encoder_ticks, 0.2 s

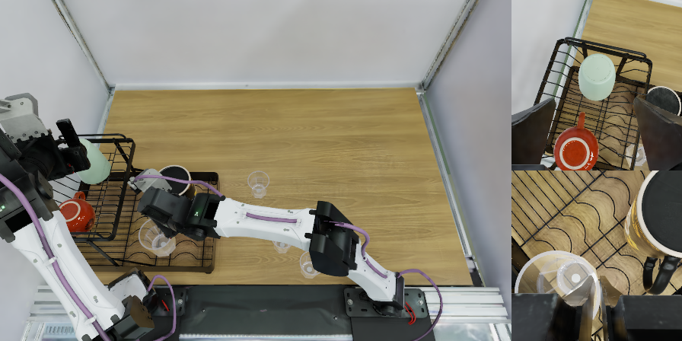R joints 76 128 117 -35 16 21, 171 249 148, 43 59 -69, 77 -64 -6, 7. L joints 36 58 89 -61 19 11, 223 416 378, 86 22 -47, 26 -97 1, 86. Camera -169 1 969, 51 2 -86, 1 -100 -2
2912,3502,3376,1654,2230,2287,7,2458,2708,3064,1352,2260,2170,86

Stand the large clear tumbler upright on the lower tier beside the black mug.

2913,3502,3341,1679,2231,2286,0,2458,2704,3058,1355,2258,2170,87
